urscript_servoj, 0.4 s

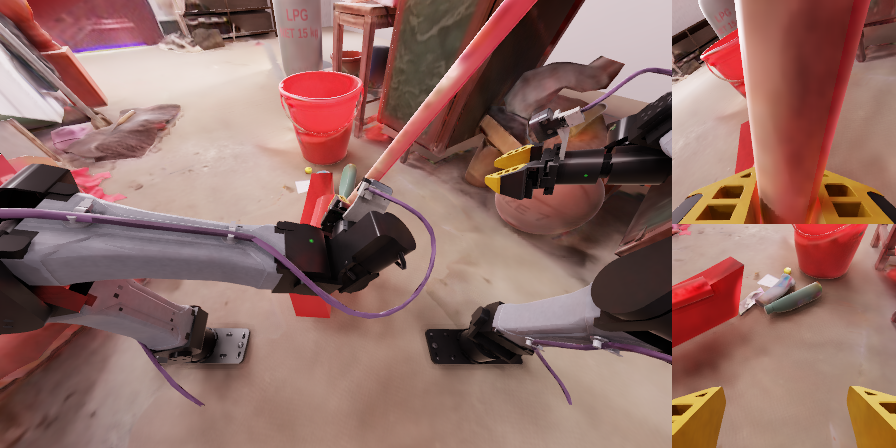R joints -35 79 82 -84 -61 -79, 274 -325 295, 56 68 -47, 77 -64 -1, 70. L joints -79 91 63 -10 -73 -10, 224 -19 244, 98 -5 -18, -13 -90 -43, 23. Camera -77 9 549, 63 -1 -78, 0 -100 1
servoj([-0.6071, 1.3739, 1.4272, -1.4712, -1.0711, -1.3811]) # right
rq_move(63) # right
servoj([-1.3803, 1.5831, 1.1040, -0.1743, -1.2730, -0.1819]) # left
rq_move(193) # left

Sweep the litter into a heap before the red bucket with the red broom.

servoj([-1.3587, 1.6378, 0.9811, -0.1013, -1.2698, -0.1978]) # left
rq_move(255) # left
